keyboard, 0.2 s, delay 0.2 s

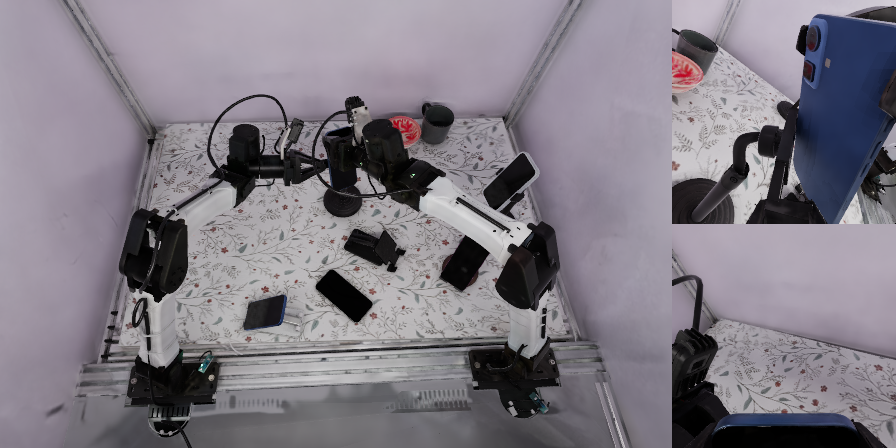R 13 687 580, -53 35 77, 85 19 49, 71. L -35 762 553, 98 15 13, 20 -56 -80, 24. Camera 971, 0 89 46, 100 -1 0

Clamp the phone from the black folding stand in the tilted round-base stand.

R> x41 L> a6 f1 x24
